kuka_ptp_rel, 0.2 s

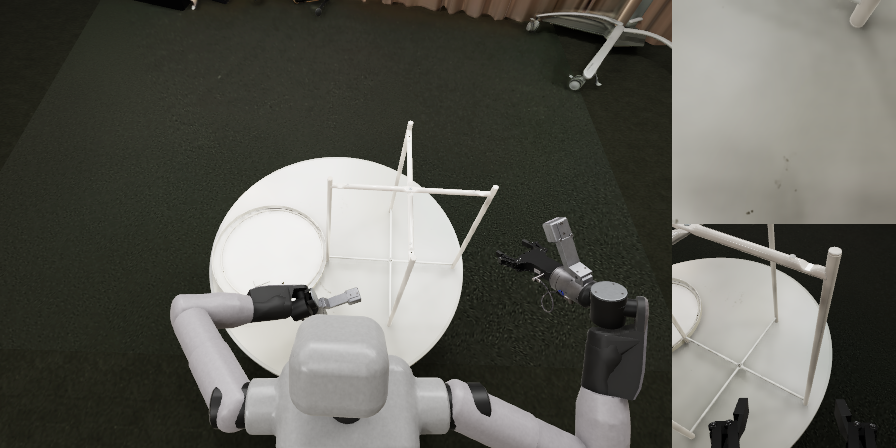R joints -59 64 92 -114 58 61 49, 364 -423 482, 75 33 -58, 40 -92 -1, 70. L joints -64 35 110 -100 -66 46 5, 321 50 11, 8 -25 -97, -95 -32 0, 8. Camera -93 19 1376, 51 0 -86, 0 -100 0

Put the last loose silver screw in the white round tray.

L: PTP_REL {A1 -2.77, A2 2.53, A3 -0.88, A4 -3.58, A5 -1.24, A6 2.26, A7 -0.82}
L: GRIP(0.0)
